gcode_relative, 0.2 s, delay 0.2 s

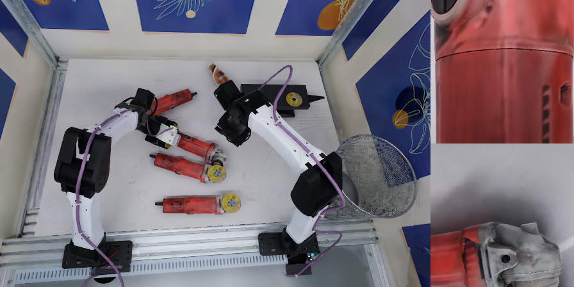R 342 -110 143, 13 7 -99, -64 -76 -14, 39. L 393 81 30, 1 -62 -79, -86 40 -32, 49. Camera -18 23 925, 39 -10 -91, -6 -99 9

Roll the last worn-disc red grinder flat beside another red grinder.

T1 G91 G1 X0.0 Y0.0 Z0.0 A0.0 B0.0 C0.0 S39.9
T2 G91 G1 X0.2 Y-0.1 Z1.7 A1.7 B3.0 C0.1 S7.6
